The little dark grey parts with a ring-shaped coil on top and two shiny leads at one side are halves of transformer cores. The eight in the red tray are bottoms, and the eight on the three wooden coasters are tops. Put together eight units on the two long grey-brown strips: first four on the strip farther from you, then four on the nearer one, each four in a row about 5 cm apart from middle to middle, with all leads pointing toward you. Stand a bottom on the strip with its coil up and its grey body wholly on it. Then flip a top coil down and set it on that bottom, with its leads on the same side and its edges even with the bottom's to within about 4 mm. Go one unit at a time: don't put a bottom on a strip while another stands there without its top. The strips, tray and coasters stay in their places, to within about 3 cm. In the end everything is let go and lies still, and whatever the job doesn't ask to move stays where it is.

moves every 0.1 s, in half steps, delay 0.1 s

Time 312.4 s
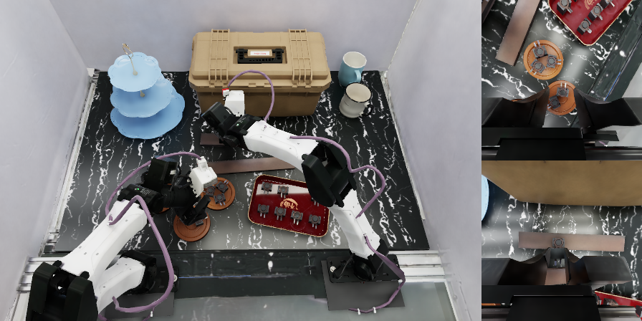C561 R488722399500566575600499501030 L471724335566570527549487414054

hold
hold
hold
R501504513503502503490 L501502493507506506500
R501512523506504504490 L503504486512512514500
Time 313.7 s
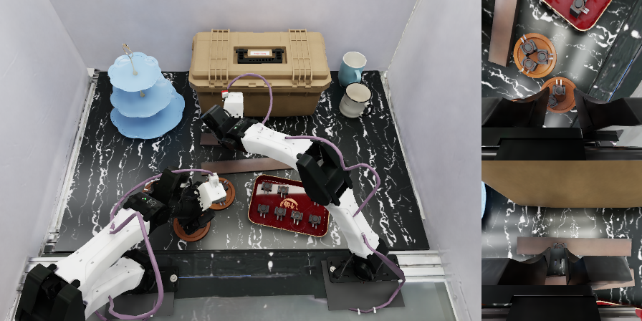C561 R487726402501563577600500499030 L471728330559577526541500409054

R510510515 L503512514506500500500
R510508513 L505508513
R509506511 L506500515506500498500
R509506511 L505498513506500498500
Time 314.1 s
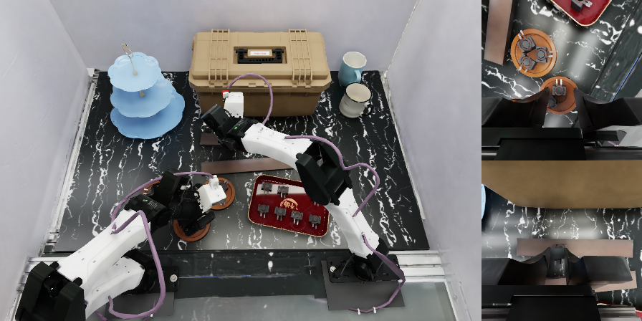C561 R487727403501563578600501499030 L471730330558577526541501409054

R511504511 L504498511
R510504509 L504498509
R510504509 L504498509
R507504506 L503498507
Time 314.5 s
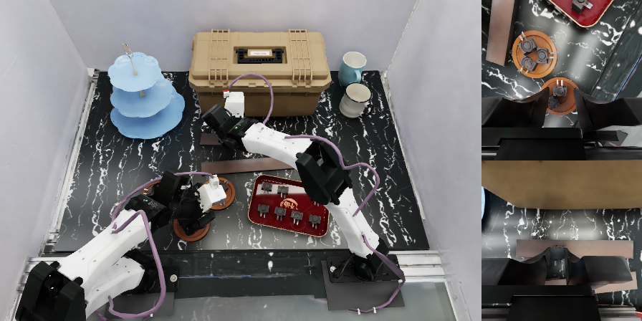C561 R488727404501563578600501498030 L471730331559576527541501409054

R503504503 L502500506
hold
R499504498
R499504498
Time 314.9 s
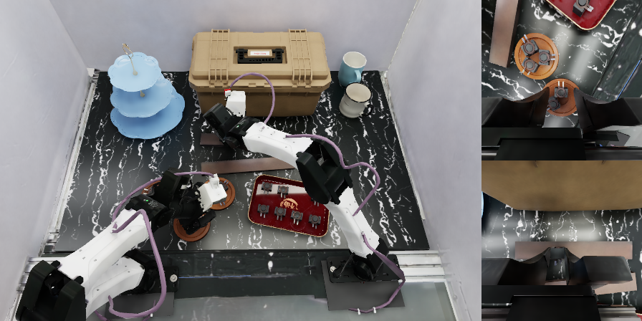C561 R488727404501563578600501497030 L471730332559576528541502409054

R499504498
R499504498
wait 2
R499502498
hold
R501502497499500498518
R501502497499500498518
R501502497499500498516
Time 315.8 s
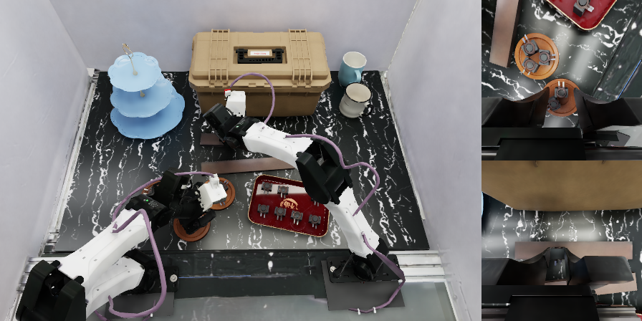C561 R488728404502563578600501497045 L471730332559576528541502409054

R502494499
R500488500
R500486500
R500486500
R501468502503500503500
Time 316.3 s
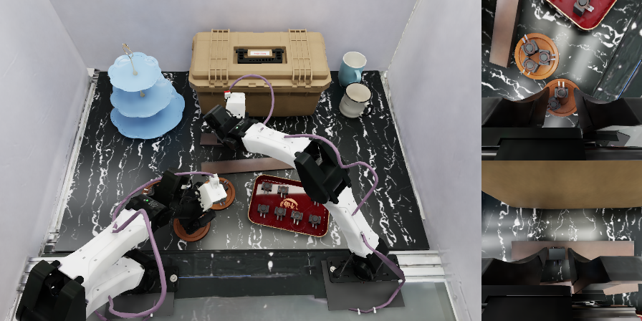C561 R489729404503564577600500497047 L471730332559576528541502409054

R500452504506500504500
R498436505508500503500
R496420506509498505500
R495410509509498507500
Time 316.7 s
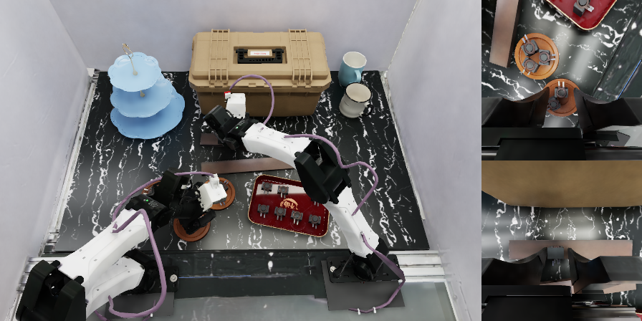C561 R489729404504564577600498497047 L471730332559576528541502409054

R495406509509498507500
R501410497509500507500
R509420486507500506500
R532434461507502506505
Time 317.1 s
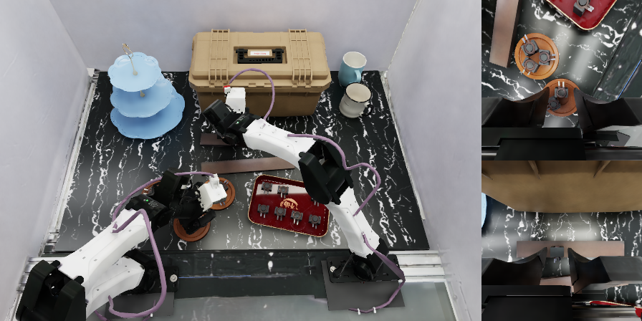C561 R489721404503563578600499497047 L471730332559576528541502409054

R550448443506504504505
R543464451506504504500
R531466453510504509500
R523470450512504513500
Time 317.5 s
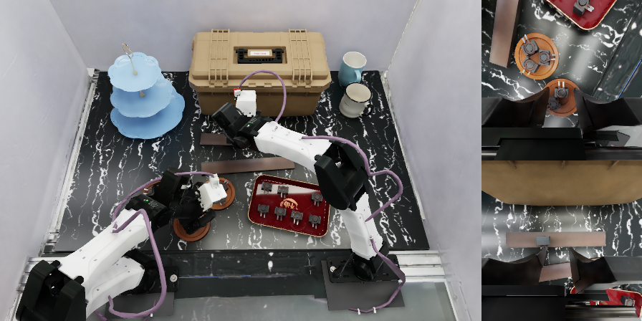C561 R498718397506563577600496495051 L471730332559576528541502409054

R531480438509504511500
R534474435510504513500
R533470437513506516500
R534476441512506514500
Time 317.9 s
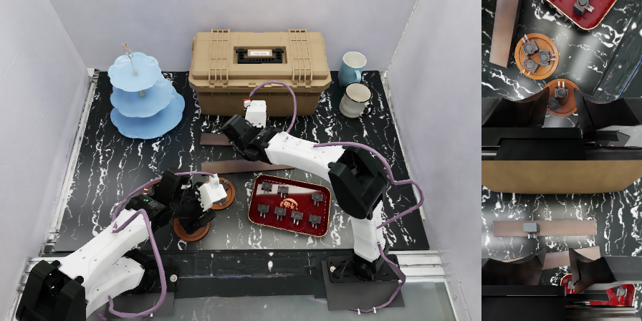C561 R507719386508564577600495494051 L471730332559576528541502409054

R536482438512506513500
R536486438510506513500
R537490438509506511500
R539492437509506511500
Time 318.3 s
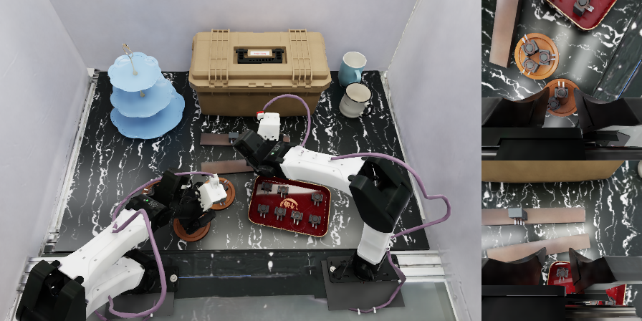C561 R515720375509563577600496492051 L471730332559576528541502409054

R541494436509508511500
R540498439509508511500
R541500441509508511500
R537502446508508510500
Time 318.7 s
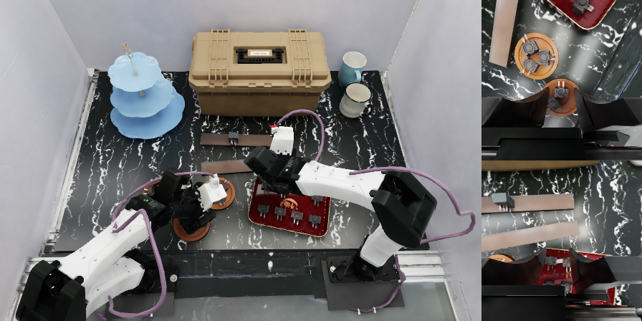C561 R523720366509561578599498490051 L471730332559576528541502409054

R533504452507506508500
R520502468507506506500
R516508474504506505500
R514512477504504505500
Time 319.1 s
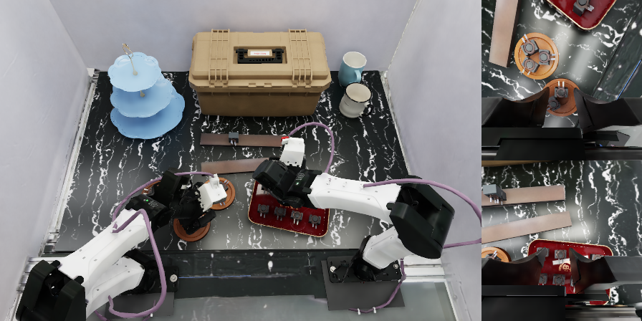C561 R527721360510560580599500488051 L471730332559576528541502409054

R516518476
R511512480
R501506491505502507500
R492506497505502507500
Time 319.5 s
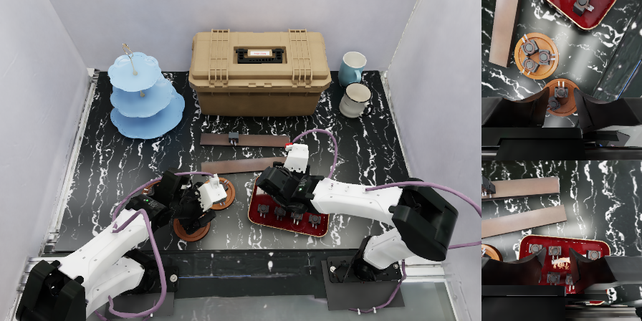C561 R530724357511561579599499487051 L471730332559576528541502409054

R493510499505502507500
R493516499504502505500
R495520498
R495518498
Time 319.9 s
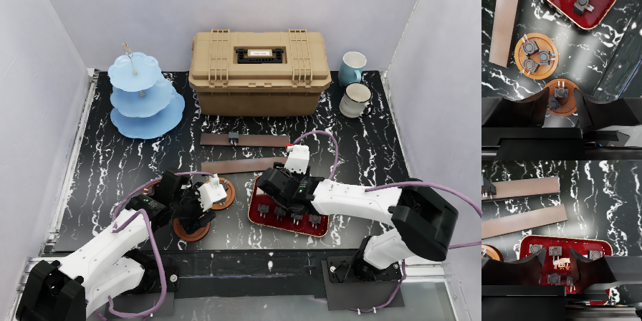C561 R530725357511560579599501486051 L471730332559576528541502409054

R495514498
R495510498
R495508498
R496508495
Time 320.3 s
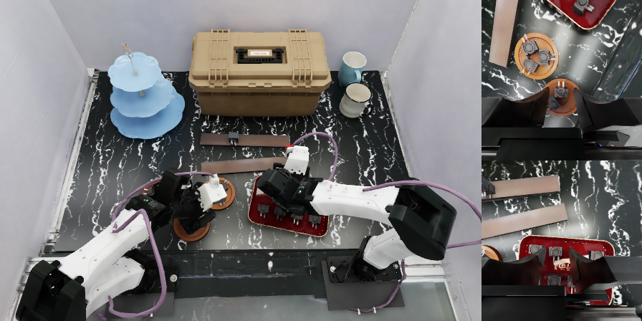C561 R530726357510560580599501486051 L471730332559576528541502409054

R497508497
R497504499
hold
hold
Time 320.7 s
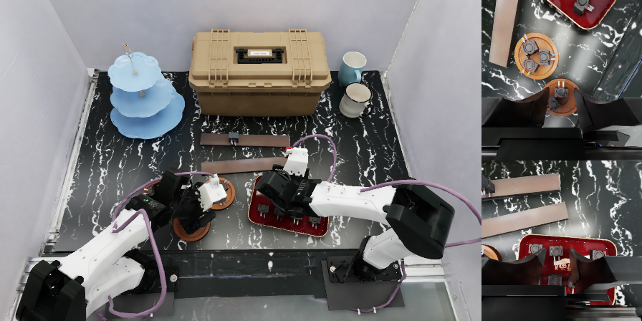C561 R529727357510559580599502486051 L471730332559576528541502409054

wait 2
R500508496 L498506501499500503500
R500518494497500499500 L496514500495500504500
R497524493496500500500 L494520500494502507500
R498524494 L494524500494502507500
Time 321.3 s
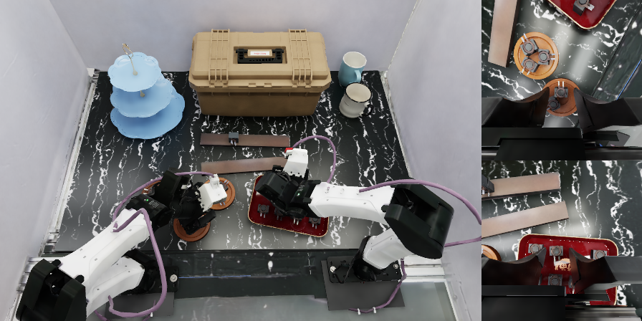C561 R529729357511560580599501486051 L471731331558577527541501409054

R496518495 L494520500496502506500
R496516495495500504500 L496518501498502505500
R493518494494500502500 L495518504498502505500
R494514496494500502500 L498514505
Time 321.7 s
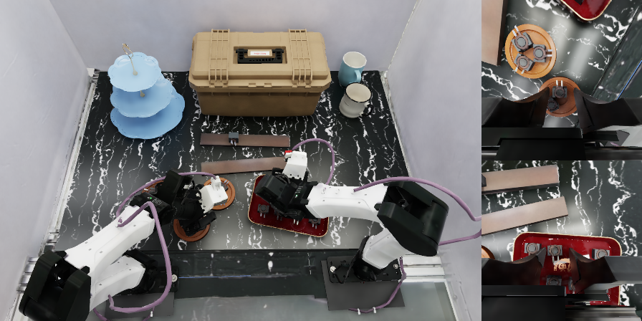C561 R530731356512560579599501485051 L470734330556580523540499408054

R493514494494498502500 L499510507
R493512494495498504500 L499508509503502503500
R493510494495498504500 L499506509
R493508494494498502500 L499504509
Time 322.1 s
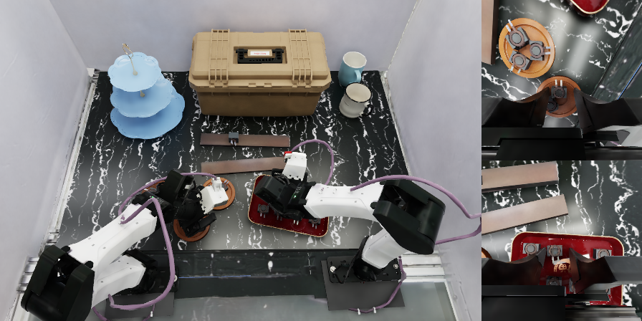C561 R530733356512560579599500484051 L470736330554581521539498408054

R493506494494498502500 L500502511
R493506494494498502500 L502500510
R491504495494498502500 L502500510
R491504495494498502500 L502500510
